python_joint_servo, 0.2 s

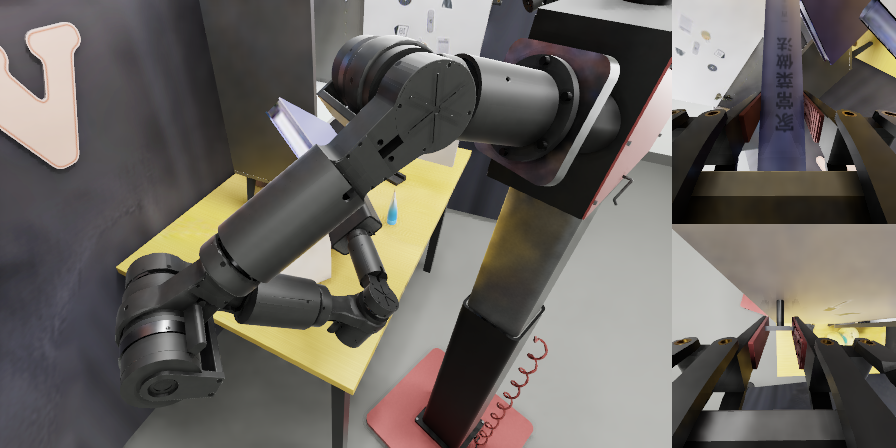R joints -47 39 117 -101 106 142 -44, 380 -342 566, -11 32 -94, 95 33 0, 29. L joints 91 47 -4 -114 100 86 14, 312 259 388, 87 -49 3, 38 64 -67, 45. Camera -227 733 855, 56 -51 -66, -67 -74 0
right.servo_j([-0.828, 0.678, 2.040, -1.765, 1.856, 2.474, -0.760])
right.gripper.move(0.029)
left.servo_j([1.587, 0.829, -0.069, -1.994, 1.743, 1.493, 0.241])
left.gripper.move(0.045)

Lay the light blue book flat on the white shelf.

right.gripper.move(0.018)
left.servo_j([1.536, 1.008, -0.069, -1.962, 1.727, 1.458, 0.265])
left.gripper.move(0.000)
